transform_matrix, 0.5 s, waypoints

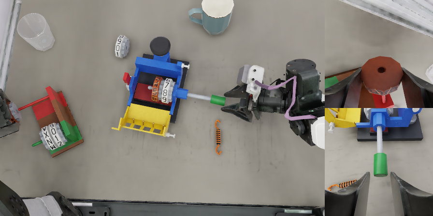R 294 -88 87, 21 92 -33, 97 -22 0, 36. L 260 479 72, 18 31 -93, 87 40 30, 63. Camera 14 6 891, 31 8 -95, 3 -100 -7
right matrix: 0.074 0.975 0.212 0.294 0.326 -0.224 0.918 -0.088 0.942 0.001 -0.334 0.087; gripper: 0.036
left matrix: -0.468 0.865 0.181 0.260 0.862 0.402 0.307 0.479 0.193 0.299 -0.934 0.072; gripper: 0.063

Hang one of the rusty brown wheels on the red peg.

left matrix: -0.482 0.859 0.174 0.265 0.854 0.415 0.315 0.467 0.198 0.301 -0.933 0.072; gripper: 0.052
